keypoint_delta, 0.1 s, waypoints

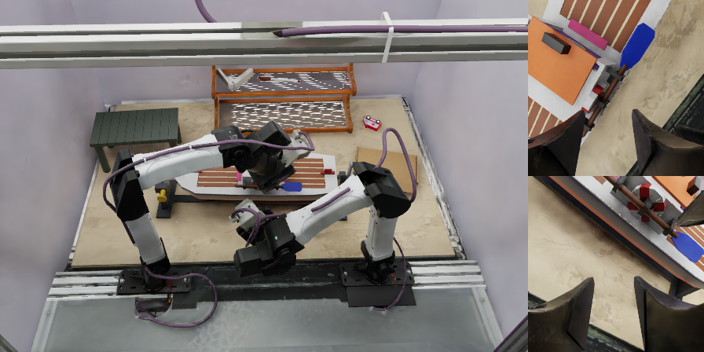R -3 1009 719, -30 26 92, 78 -48 39, 45. L 11 942 817, 38 78 50, 49 28 -82, 49. Camera 1172, 0 75 66, 100 0 0

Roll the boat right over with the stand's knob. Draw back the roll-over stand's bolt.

R510490510510503506532520498 L452511501494501513463507503
